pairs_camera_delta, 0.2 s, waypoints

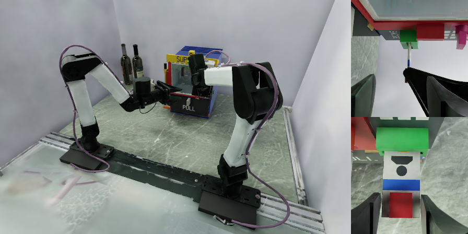R 133 -109 907, 27 -3 96, 95 19 -26, 33. L 12 -116 929, 75 -33 58, 10 -81 -58, 45. Camera 627, 0 -82 -58

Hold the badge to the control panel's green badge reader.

R: position x=+0 y=+0 z=+0 grip=-33 | L: position x=+0 y=+0 z=+0 rotation rx=-0.1 ry=+0.0 rz=+0.0 grip=+1
